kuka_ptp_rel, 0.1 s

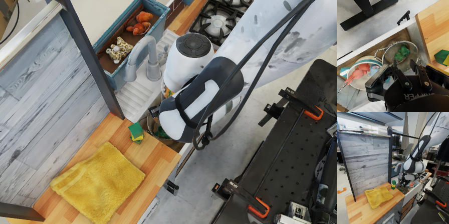R joints -3 64 6 -103 13 171 12, 587 49 105, 6 15 -99, 41 90 16, 46. Camera 401 295 948, 22 -28 -93, -79 -61 0

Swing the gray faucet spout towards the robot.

PTP_REL {A1 -0.05, A2 -0.02, A3 0.01, A4 0.00, A5 -0.01, A6 -0.01, A7 0.00}
GRIP(46.5)
